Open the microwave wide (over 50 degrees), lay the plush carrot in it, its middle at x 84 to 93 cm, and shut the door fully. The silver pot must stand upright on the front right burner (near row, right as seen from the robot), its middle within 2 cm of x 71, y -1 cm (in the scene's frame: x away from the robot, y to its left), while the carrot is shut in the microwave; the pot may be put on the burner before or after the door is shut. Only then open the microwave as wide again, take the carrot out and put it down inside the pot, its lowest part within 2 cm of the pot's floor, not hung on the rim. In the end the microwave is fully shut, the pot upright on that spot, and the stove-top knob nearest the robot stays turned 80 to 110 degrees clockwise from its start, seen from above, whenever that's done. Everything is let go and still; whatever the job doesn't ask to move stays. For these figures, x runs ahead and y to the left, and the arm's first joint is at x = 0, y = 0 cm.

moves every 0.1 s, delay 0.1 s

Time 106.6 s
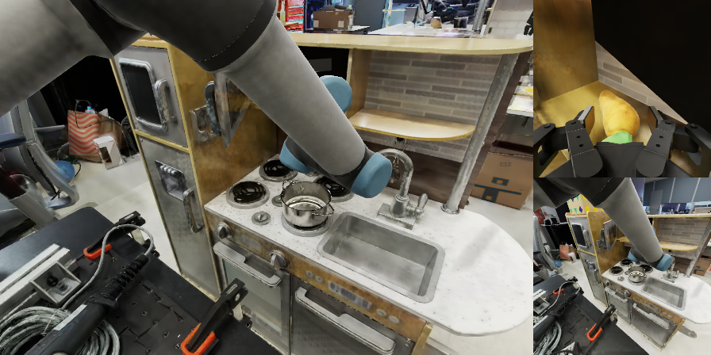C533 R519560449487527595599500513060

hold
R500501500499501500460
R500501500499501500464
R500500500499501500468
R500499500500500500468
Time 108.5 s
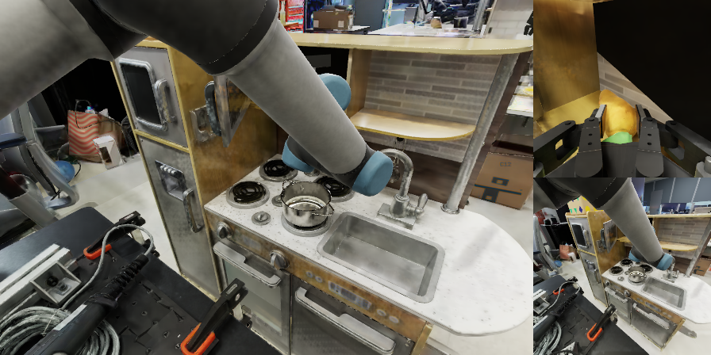C533 R518556450487523597599500513032

R503504499
R503504498
R502503499
R501502499
hold
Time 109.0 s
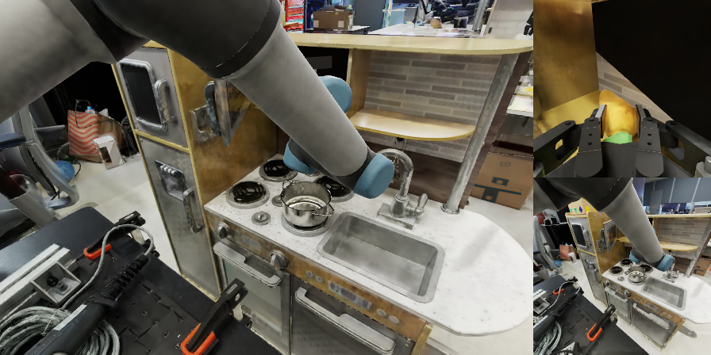C533 R519557450487522597599501513032

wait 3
R499500495
R497501482
R494501464
R488500444
R481497427
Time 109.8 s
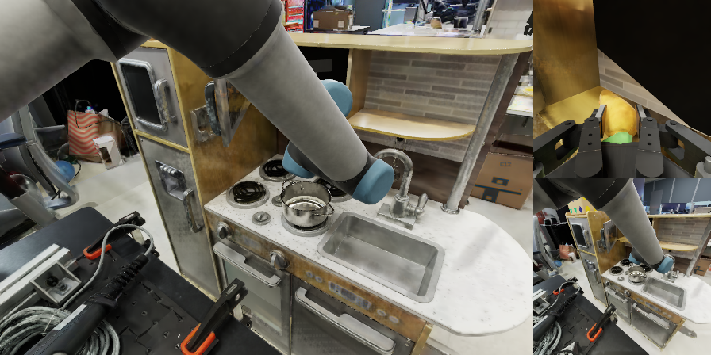C533 R518558444487523597599501513032

R474495417
R468492415
R467491422
R471491439
R479492459
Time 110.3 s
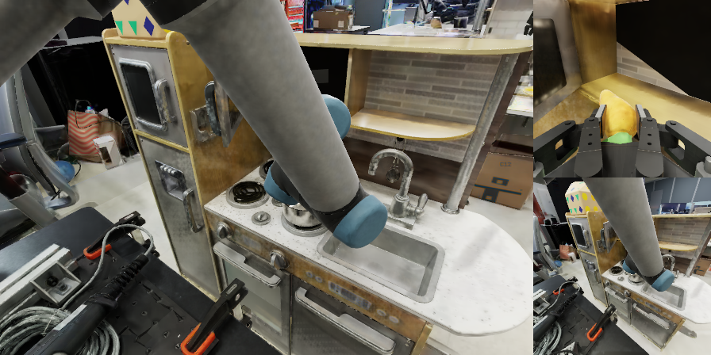C533 R510558421487523597599501513032

R487493476
R493494488
R496495494
R498495497
R499496499
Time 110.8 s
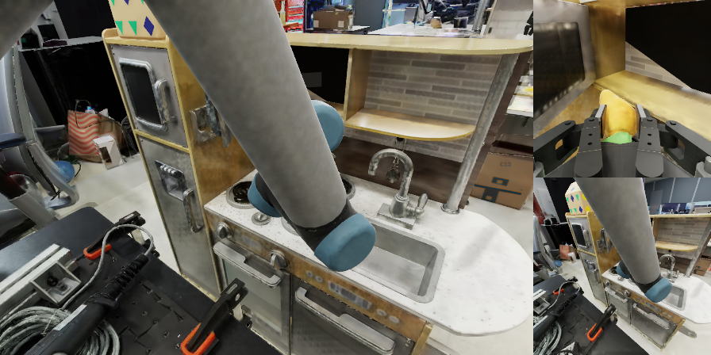C533 R507557415487523597599501513032

R499496499
R500497500
hold
hold
hold
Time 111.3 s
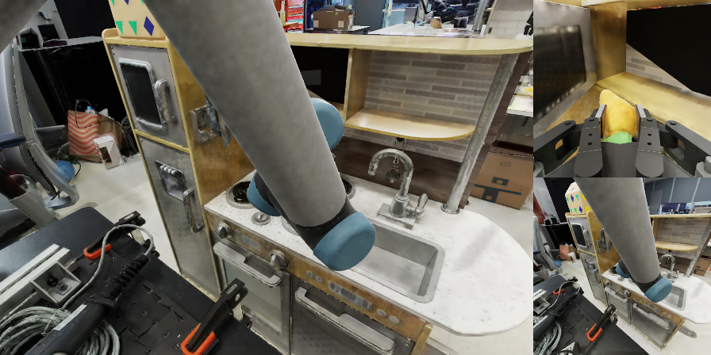C533 R507556414487522597599500513032

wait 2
R503503501498501500490
R511509501495504500490
R522519500489507500490
R532532496481511499490
R539545490474513499490
R540558481466513499490
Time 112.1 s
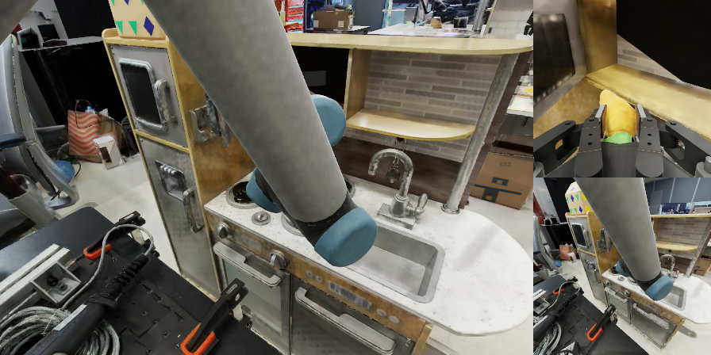C533 R514563414496535593600501504032

R535567470460511499490
R527571458457508499490
R516570449456504500490
R506563444458501500490
R499552446463499501490
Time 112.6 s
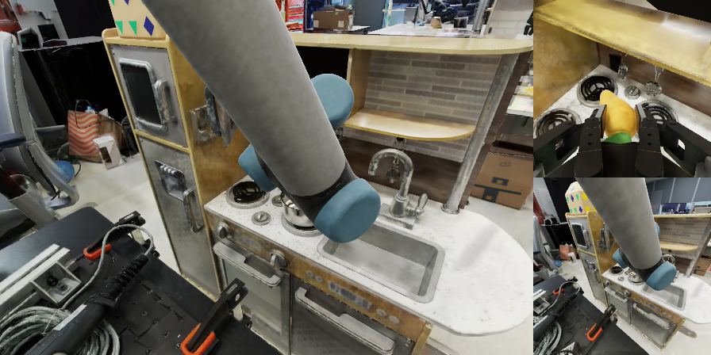C533 R523581403504568573600500495032

R495538456471498501490
R494524470481498501490
R494514483489498501490
R495508491494498501490
R496504497497499500490
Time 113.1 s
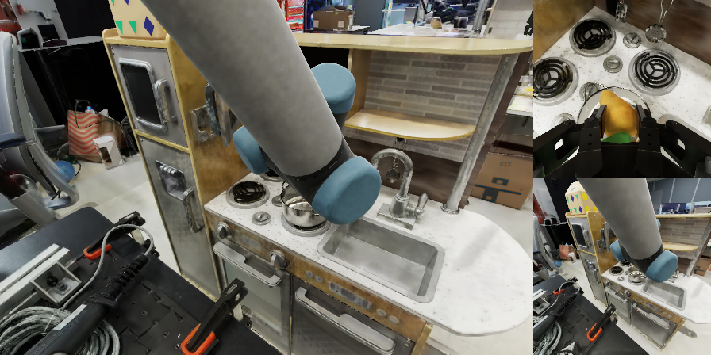C533 R523590393502583556600500496032

R496502499
R497501500
R497501501
R498501501
hold
